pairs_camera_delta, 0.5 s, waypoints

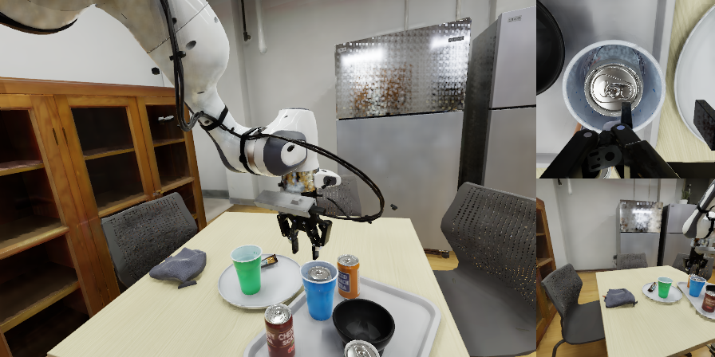R 93 183 651, 10 96 26, -79 -8 60, 53. Camera 501, -10 -97 -24

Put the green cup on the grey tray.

position x=-139 y=-20 z=+69 rotation rx=-1.1 ry=+0.8 rz=+0.0 grip=-10
